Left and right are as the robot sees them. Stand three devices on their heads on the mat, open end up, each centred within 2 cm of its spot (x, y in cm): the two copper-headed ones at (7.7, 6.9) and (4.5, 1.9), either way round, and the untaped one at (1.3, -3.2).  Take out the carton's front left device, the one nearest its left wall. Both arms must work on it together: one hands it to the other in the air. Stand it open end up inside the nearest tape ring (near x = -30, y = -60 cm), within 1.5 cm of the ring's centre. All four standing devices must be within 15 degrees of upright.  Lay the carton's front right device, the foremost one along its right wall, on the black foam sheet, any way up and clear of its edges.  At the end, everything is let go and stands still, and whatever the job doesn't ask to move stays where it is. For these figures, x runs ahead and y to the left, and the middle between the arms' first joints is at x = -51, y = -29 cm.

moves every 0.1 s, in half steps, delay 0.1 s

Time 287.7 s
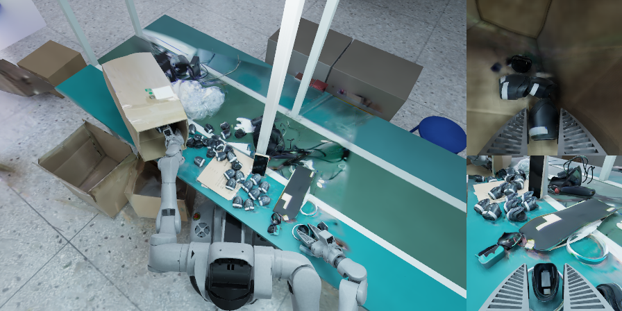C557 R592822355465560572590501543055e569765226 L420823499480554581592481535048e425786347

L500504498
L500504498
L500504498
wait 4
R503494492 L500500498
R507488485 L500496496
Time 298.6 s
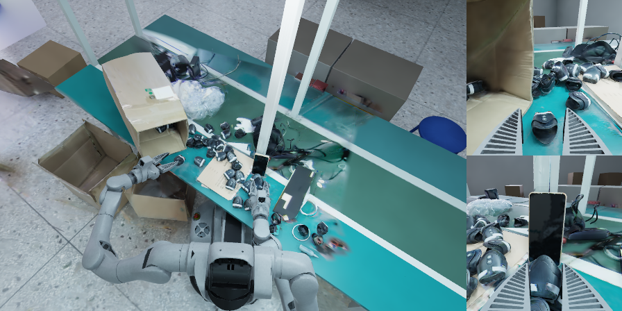C557 R542818415506537593600500493050e560793256 L426813448563539567572503431066e378753309

R498504498498500500495
R500502500500500500495
R500502500500500500507
hold
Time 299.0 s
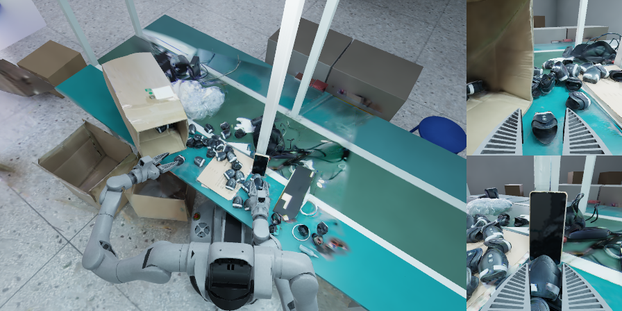C557 R542818415506537593600500493049e560793256 L426813448563539567572503431066e378753309

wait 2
R502498500
R502494500
R504486504
R507478508
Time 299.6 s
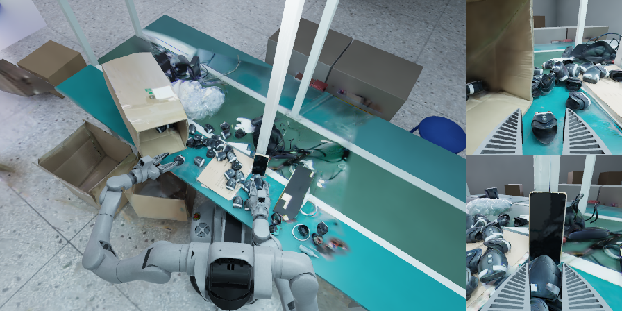C557 R542818415507538592600499493049e560793256 L426813448563539567572503431066e378753309

R515460511
R519448511
R540446505504496504500
R558448502506494506500
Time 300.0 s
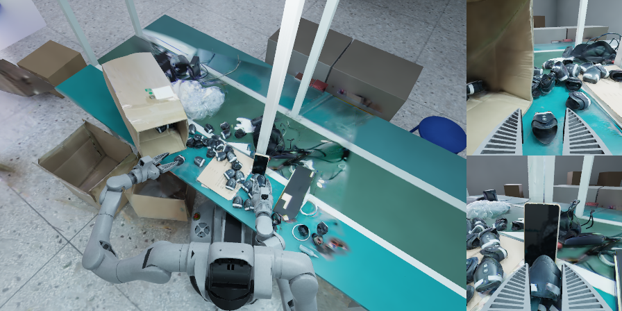C557 R546811416506538592600500493049e561794257 L426813448563539567572503431066e378753309

R584466490505490508500
R601480485503486512500
R613486478501482516500
R613492476497480518500
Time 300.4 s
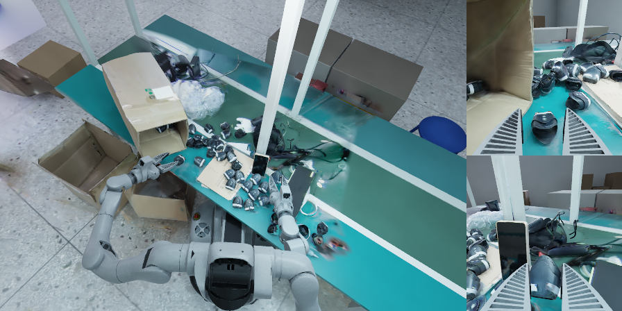C557 R566804415496535594600507502049e569792255 L426813448563539567572503431066e378753309

R609502478495478516500
R603508481493476517500
R581520488493480515500
R562528496493486511500
